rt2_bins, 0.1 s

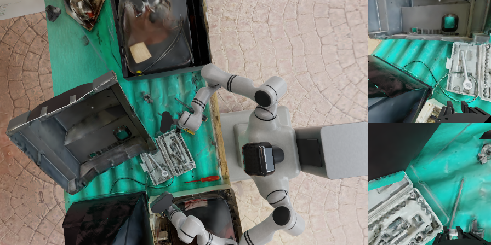R 350 -178 63, 16 -1 -99, -28 -96 -4, 19. L 467 158 220, 36 -22 -91, -84 -50 -21, 21. Camera 319 -102 1511, 0 -6 -100, -99 13 -1

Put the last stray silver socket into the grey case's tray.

0 128 139 128 127 126 138 255 128 128 128 128 128 128 174
